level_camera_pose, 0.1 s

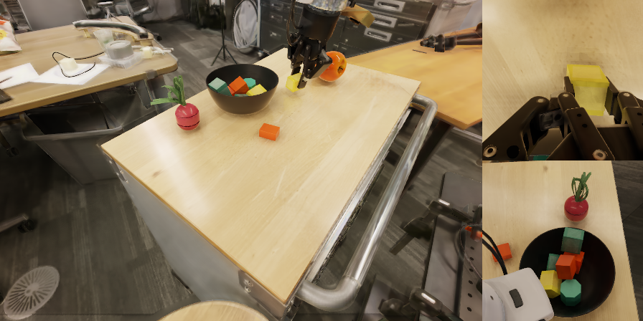R 139 275 569, -13 98 12, 46 17 -87, 33. Camera 313, -2 70 71, 100 2 0
R535569392487598512546517413033

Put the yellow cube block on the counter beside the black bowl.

R534570392482598513546520414000
